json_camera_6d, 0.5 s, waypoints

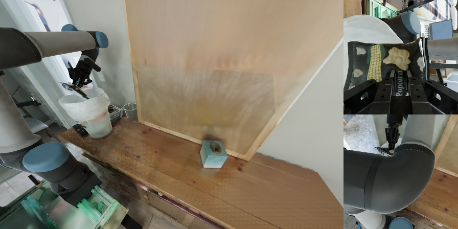R -575 -176 618, -13 95 -27, -24 -30 -92, 15. Camera 639, 5 -81 -58
{"arm": {"position": [-0.575, -0.176, 0.618], "rotation": [0.961, 0.053, -0.272, -0.245, -0.298, -0.923], "gripper": 0.015}}

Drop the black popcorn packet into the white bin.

{"arm": {"position": [-0.575, -0.176, 0.619], "rotation": [0.961, 0.053, -0.272, -0.245, -0.298, -0.923], "gripper": 0.056}}
